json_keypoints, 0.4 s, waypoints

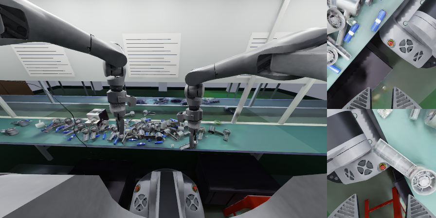R 186 -167 115, -7 -12 -99, 86 -50 0, 70. L 187 277 212, -9 11 -99, -77 -64 0, 30. Base. Camera -242 25 580, 89 0 -46, 0 -100 0
{"right": {"points": [193.7, -151.9, 233.5, 146.7, -144.1, 114.5, 224.5, -189.2, 114.9]}, "left": {"points": [197.0, 263.8, 331.2, 167.5, 260.8, 212.2, 205.9, 292.8, 212.4]}, "base": [0.0, 0.0, 0.000]}

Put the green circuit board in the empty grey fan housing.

{"right": {"points": [193.6, -151.9, 233.6, 146.8, -144.0, 114.6, 224.4, -189.1, 114.9]}, "left": {"points": [196.9, 263.8, 331.1, 167.6, 260.8, 212.2, 205.6, 292.7, 212.3]}, "base": [19.7, -0.6, 0.000]}
